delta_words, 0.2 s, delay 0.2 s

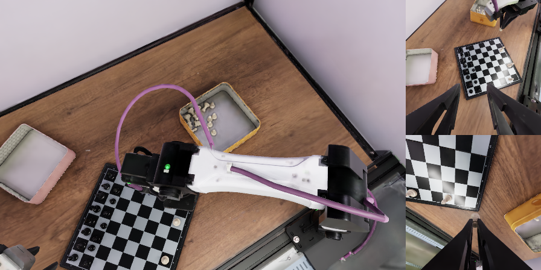R -36 645 91, 0 100 -1, 13 1 99, 7. L -296 547 -54, 38 75 55, 83 -1 -56, 43. Camera 750, 1 94 34, 100 -2 0

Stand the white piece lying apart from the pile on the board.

R left 33 up 3 near 64 tipaway 1 cw 2 close 5 L right 0 tipaway 0
